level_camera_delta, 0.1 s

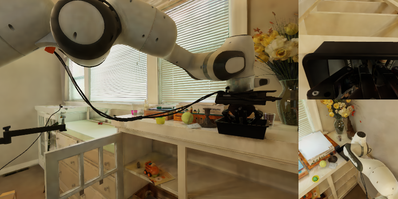R 355 148 559, 18 95 23, -77 -1 63, 9. Camera 164, 0 3 100, 100 2 0

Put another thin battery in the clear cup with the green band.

R494463496500500500491
